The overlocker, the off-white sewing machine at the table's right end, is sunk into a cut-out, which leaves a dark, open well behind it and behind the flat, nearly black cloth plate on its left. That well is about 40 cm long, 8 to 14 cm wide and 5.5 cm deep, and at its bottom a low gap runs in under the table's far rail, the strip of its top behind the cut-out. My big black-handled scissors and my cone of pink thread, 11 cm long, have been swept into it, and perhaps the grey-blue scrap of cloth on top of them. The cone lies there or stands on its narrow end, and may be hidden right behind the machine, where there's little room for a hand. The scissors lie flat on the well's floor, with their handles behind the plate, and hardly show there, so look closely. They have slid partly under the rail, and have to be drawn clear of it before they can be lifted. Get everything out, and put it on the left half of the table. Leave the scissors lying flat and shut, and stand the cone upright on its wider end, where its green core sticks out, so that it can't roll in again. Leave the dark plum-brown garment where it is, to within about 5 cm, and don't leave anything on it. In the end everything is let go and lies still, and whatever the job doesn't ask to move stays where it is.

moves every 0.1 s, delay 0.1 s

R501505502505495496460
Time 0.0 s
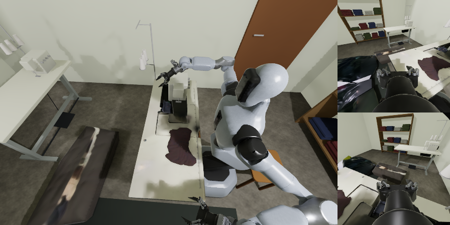C553 R470717493420554475470499595090e619676508 L517721265428559536544499590090e658688259

R502509504510490492460
R501509506512490491461
R502510507512490491480
R503511506511489491492
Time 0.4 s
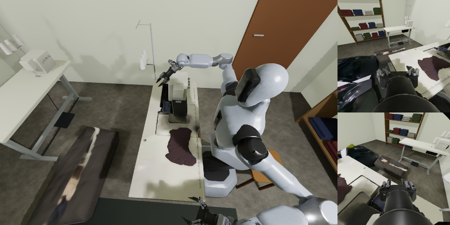C553 R471721494432568474455489588042e613670509 L517721265428559536544499590090e658688259

R502510507511490492500
R502511507512490492500
R502512506512489491500
R502511506512489491500
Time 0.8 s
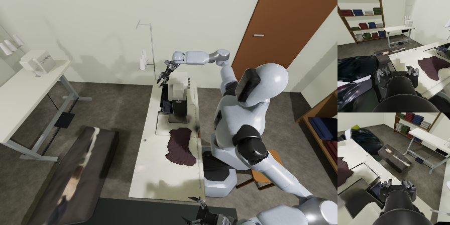C553 R473726497445580476439481577041e603662509 L517721265428559536544499590090e658688259

R502511506512489491500
R503512506511489490500
R503512506512490490500
R503512507512490491500
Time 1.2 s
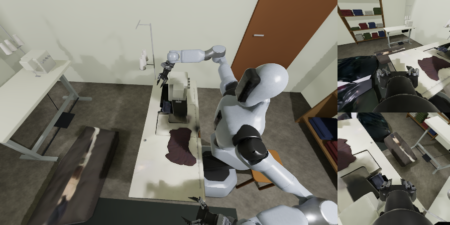C553 R474730499460590484425478563041e593653507 L517721265428559536544499590090e658688259

R503511505512489491500
R503512507512489491500
R503511506512489491500
R504512506512489490500
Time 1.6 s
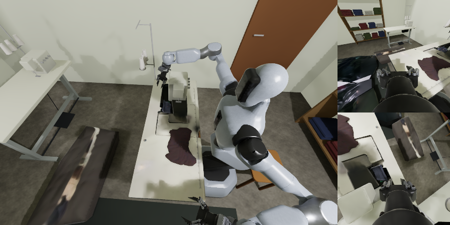C553 R475734501474596495413479545041e583646504 L517721265428559536544499590090e658688259

R503511505511489490500
R503511506512489491500
R503512507512489491500e474482484
R504511504510490491500e475483483
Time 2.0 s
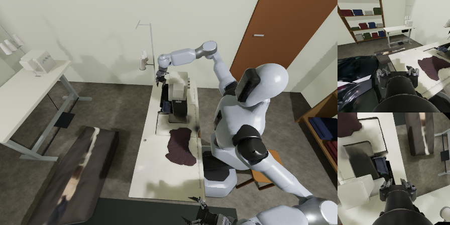C553 R476739503487599508405485527041e573640498 L517721265428559536544499590090e658688259

R503508505509492493500
R502506505508493494500
R503507504508493494500
R502507504508493494500
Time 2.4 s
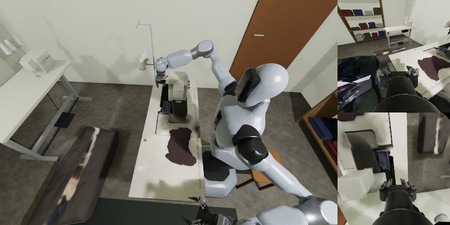C553 R477742505494598519401491515041e565636493 L517721265428559536544499590090e658688259

R503508503507493494500
R502506502505495496500e488492488
R501502501e493493492
hold
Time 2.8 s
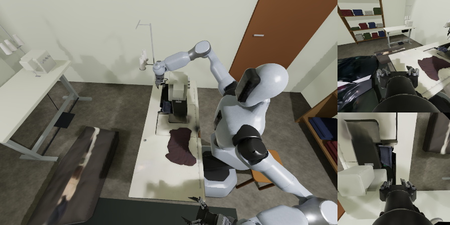C553 R478744506498597526400496507041e560634490 L517721265428559536544499590090e658688259

hold
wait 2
R501512490497501497492
R503524481495501494492
R505530479495500492494
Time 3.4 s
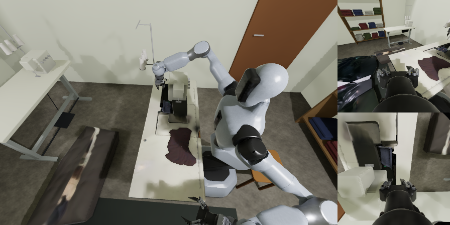C553 R478748502503597522400501508034e557635488 L517721265428559536544499590090e658688259

R505529479495500492500
R504529479495501492500e474511484
R504529479495501492500e474512483
R504529482497500492500
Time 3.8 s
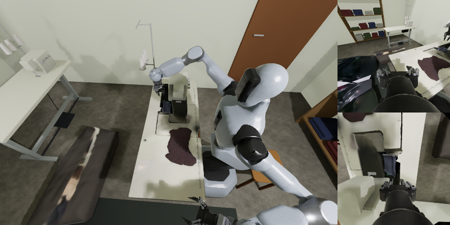C553 R480760492514598514401513508033e547641483 L517721265428559536544499590090e658688259

R505530481496500492500
R504529479495501493500
R505531488497501495500
R507535496498500497500e487517491
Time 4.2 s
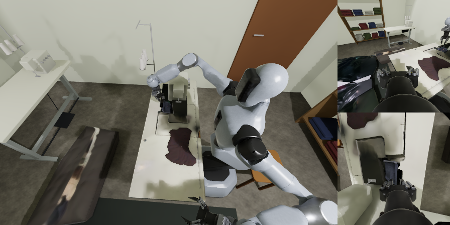C553 R482772485523597509403523508033e539649478 L517721265428559536544499590090e658688259

R507527499e491510493
R507520503
R505520503
R505514501500500500468
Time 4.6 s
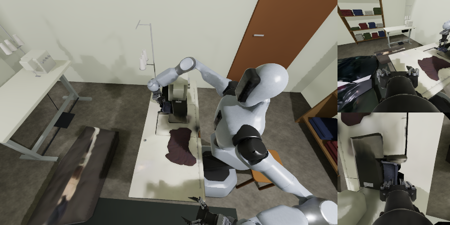C553 R484782485524597508403524507033e537653476 L517721265428559536544499590090e658688259

R502505500500500500468
R500500500500500500479
R500500501500501500492
R500500501500501500492
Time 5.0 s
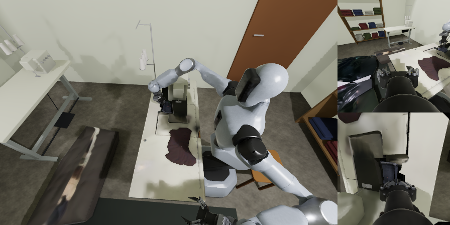C553 R485784485524597508403524507009e536654476 L517721265428559536544499590090e658688259

R500500501500500500492
R501484500
R502468499
R500458498500500502492
